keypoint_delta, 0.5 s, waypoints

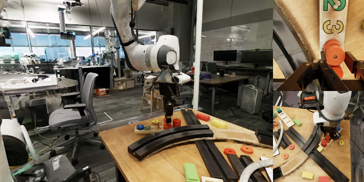R 132 275 615, 0 100 0, 9 0 100, 36. Camera 338, -1 23 97, 100 3 0

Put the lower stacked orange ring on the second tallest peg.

R502513502500500512499500491
